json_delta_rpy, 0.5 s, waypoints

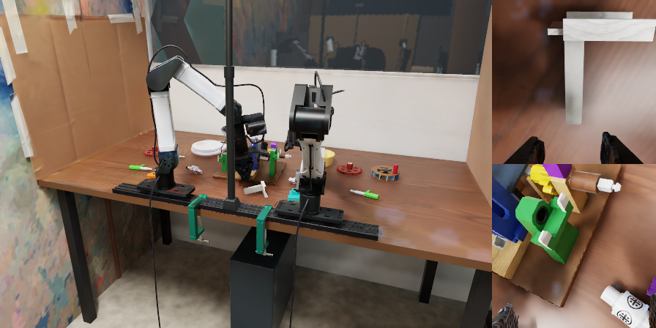R 245 -147 149, 52 54 -66, 48 -83 -29, 69. L 130 4 68, 9 -16 -98, -88 -47 0, 35. Camera -982 -405 575, 88 32 -36, 34 -94 0

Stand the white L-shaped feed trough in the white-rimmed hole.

{"right": {"grip": 0.74}, "left": {"position": {"x": 5.2, "y": -7.6, "z": -55.3}, "rotation": {"roll": -0.8, "pitch": -0.2, "yaw": 0.2}}}
